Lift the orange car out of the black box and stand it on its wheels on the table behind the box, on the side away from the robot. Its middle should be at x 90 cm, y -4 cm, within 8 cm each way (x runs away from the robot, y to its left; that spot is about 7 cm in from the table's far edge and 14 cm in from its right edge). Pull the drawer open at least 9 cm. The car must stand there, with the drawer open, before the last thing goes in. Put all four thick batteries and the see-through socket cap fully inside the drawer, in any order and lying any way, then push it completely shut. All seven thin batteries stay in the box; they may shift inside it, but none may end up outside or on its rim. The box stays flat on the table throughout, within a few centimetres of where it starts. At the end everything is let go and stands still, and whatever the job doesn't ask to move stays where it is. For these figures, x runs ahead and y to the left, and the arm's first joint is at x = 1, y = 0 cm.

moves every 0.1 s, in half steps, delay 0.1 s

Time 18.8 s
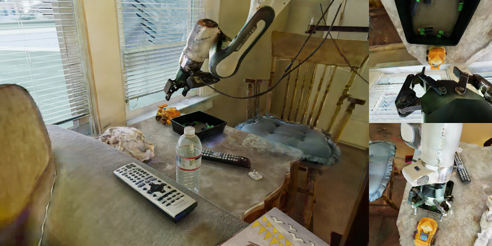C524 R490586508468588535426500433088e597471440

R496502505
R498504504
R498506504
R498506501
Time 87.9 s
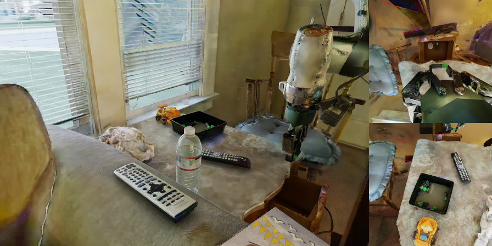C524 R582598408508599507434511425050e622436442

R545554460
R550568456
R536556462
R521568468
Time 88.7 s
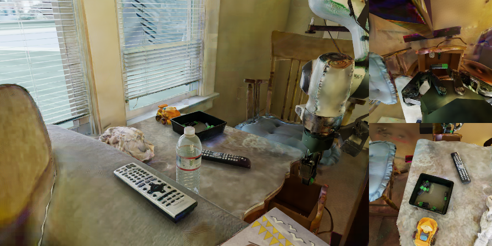C524 R592615403508599509435513425050e618453449

R494610482495504504490
R492612486495504504490
R491612489
R490600490e495606514
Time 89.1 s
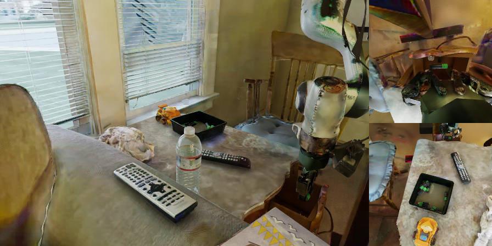C524 R592630403509599508434512425050e616468453

R491594492e497600510
R491584492
R492574493
R492564493
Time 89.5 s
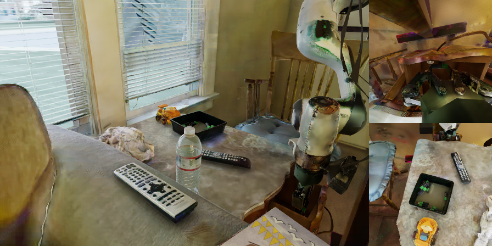C524 R592640404509599508434512426050e615479454

R493548491
R493540491
R494534489
R495530491
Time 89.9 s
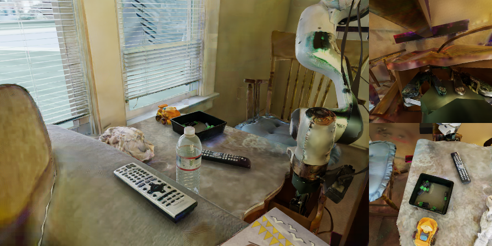C524 R592647404509599508433512427050e615486454

R495528491
R495524491
R497524490
R496522488
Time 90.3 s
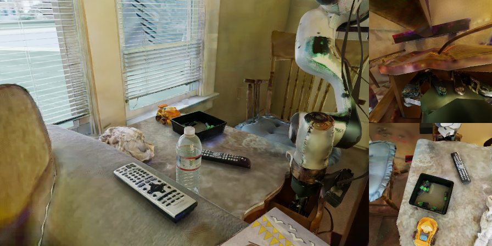C524 R592651405509599508433512427050e616489454

R496518488
R496514488e480510487
R496510488498496504514e477504487
R493508488498498504511
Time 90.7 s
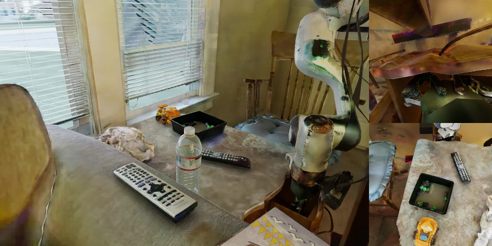C524 R593653405509599509433513427050e615491454

R492506486496498505511
R493504485496500505506
R496504488
R498502491
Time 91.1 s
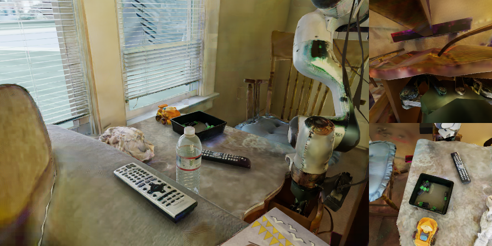C524 R592653404507599508434511426061e613491453

R499502496
hold
hold
hold
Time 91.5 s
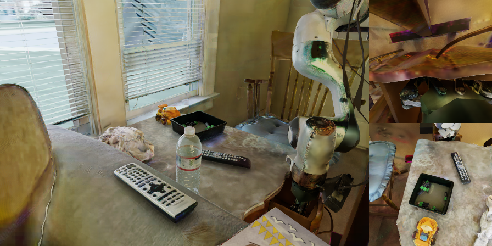C524 R592653403507599508433510426061e613490452

hold
R498468497
R495436494
R492402493
R494374495
R494348499
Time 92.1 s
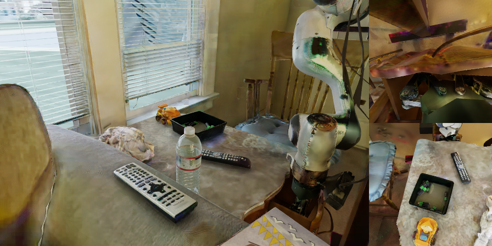C524 R590647401506600506433508426061e612485452

R500330500
R502320506
R510360510e534362492
R514360515504498495500e543360484
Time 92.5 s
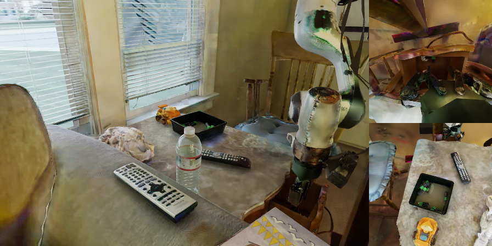C524 R586628400505600506432508427061e613468451

R507360525504498495500
R494348535502498493500
R475348560504496495500
R466352580505494496500
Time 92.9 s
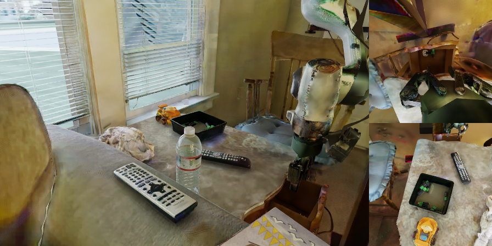C524 R583613401506600505431507428061e616453448

R464382591510496497470
R469412590513500497470
R474438584514502499473
R490460556509500498483
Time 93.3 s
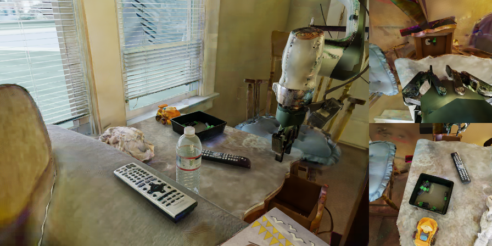C524 R573598413504600509430509429043e621437442

R483474556508502497494
R476482564508502497500
R463484577509504498500
R475488565508502497500
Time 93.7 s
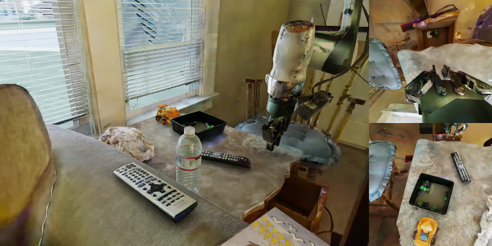C524 R566595423502599513428511432032e622434440

R475490570509502495500
R475494572511504494500
R468496580511504494500
R481500563508504494500e508516517
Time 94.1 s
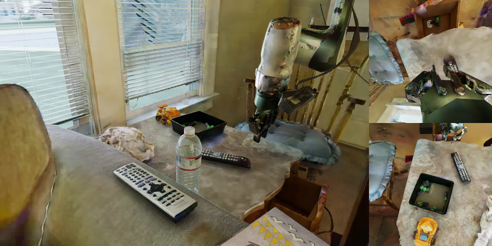C524 R560593431501599517425512434032e622435440

R478504563508504494500e505522519
R475506565508504494500
R466506574508506494500
R474504558505504494500
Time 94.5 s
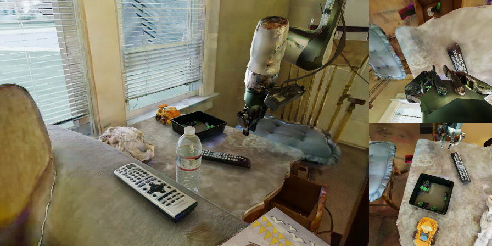C524 R553592443500597522423514438032e621437442

R472504559505504494500
R471504563507504492500
R463504574509506493500
R473506556507504492500
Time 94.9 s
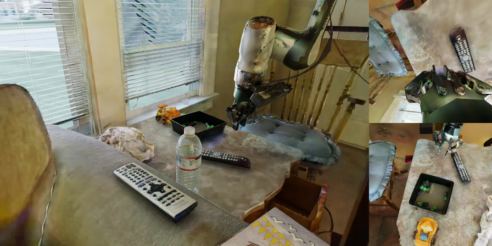C524 R547592451499597525420515441032e621439443

R470506559507504492500
R468508563507504492500
R462506575509506493500
R474508561507504492500
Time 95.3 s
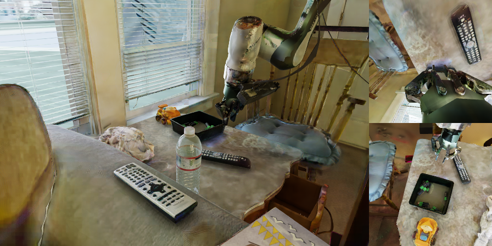C524 R540591460498596529418516445032e619442444

R472508562507504492500
R470510566508504491500
R464508578509506493500
R476508561507504492500
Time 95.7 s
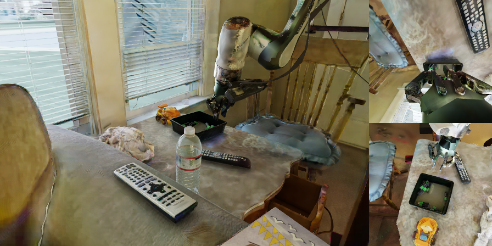C524 R533590469498594534416517448032e617446445

R473512564507506492500
R473514569508506491500
R466514580508508491500
R475514562505506491500
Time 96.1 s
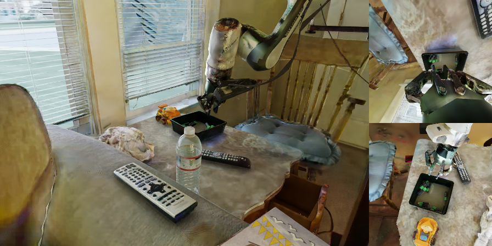C524 R525590480497592539414518452032e613451446

R486534557504504492500
R499548551503502490500
R506556551503502490500
R509548541501500489500
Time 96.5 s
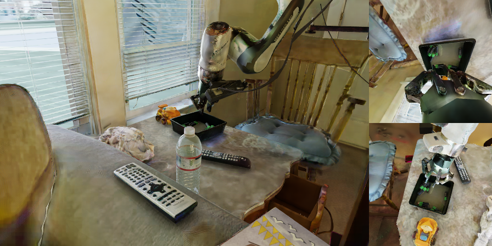C524 R521594487498591541413518455032e611457447

R510544533501500492500
R514540527501498492500
R516536523501498492500
R517532522501496492500
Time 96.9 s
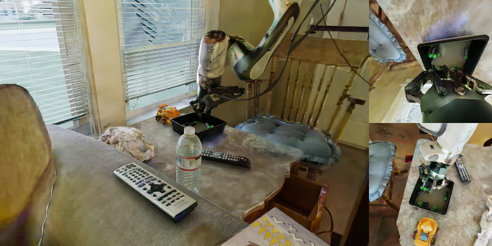C524 R522599490499591540412519456032e609463448

R515530519501496492500
R515526519502496493500
R513526517502496493500
R513524517501496494500
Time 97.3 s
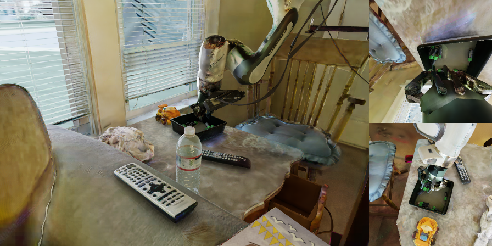C524 R522603491500591541412520456032e609466448

R512522516501498494500
R513516513501498494500
R511512511501496494500
R510508510501496494500
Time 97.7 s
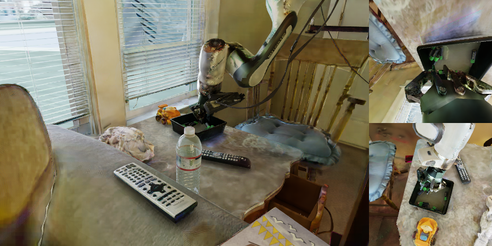C524 R523605492500591541412520456032e609467449

R510506510501496494500
R510506510501496494500
R513506510501498494500
R512506509
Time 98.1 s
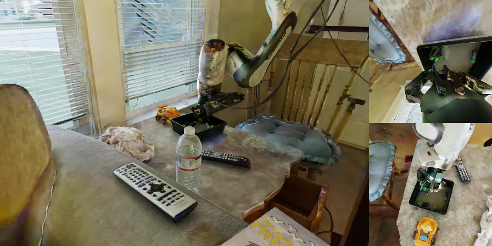C524 R523605492500591541413520456032e609468449

R509504505
R504502502
hold
hold
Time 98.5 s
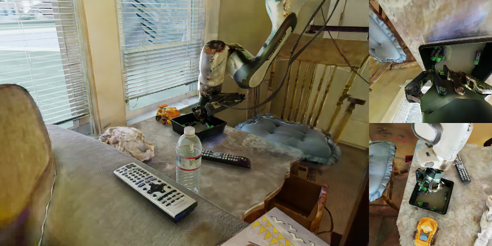C524 R524606493501591542413521455032e609468449

hold
hold
R502502499
R500506500
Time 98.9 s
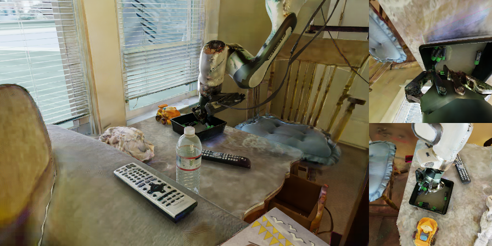C524 R524606493502591542413522455032e609468449

R500510503
R499514506
R499514506
R501516507
